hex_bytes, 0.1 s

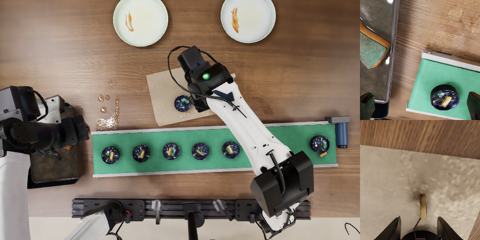R 65 712 86, 0 100 -1, 34 -1 -94, 33. L -301 611 -32, 0 100 -1, 95 0 31, 82. Camera 749, 0 100 1, 100 0 0

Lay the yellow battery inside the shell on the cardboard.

7C88088288007F87E2A6B8008008008008008001E4
